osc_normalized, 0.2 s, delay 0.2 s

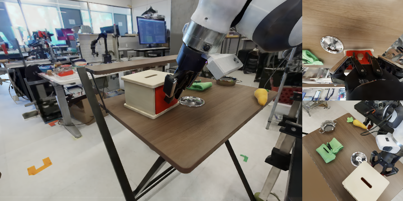R 625 216 55, 42 3 -91, -7 100 0, 45. Camera 352 557 229, 68 -62 -39, -68 -73 -3

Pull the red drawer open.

[0.002, 0.000, 0.002, 0.000, -0.003, 0.001, 1.00]
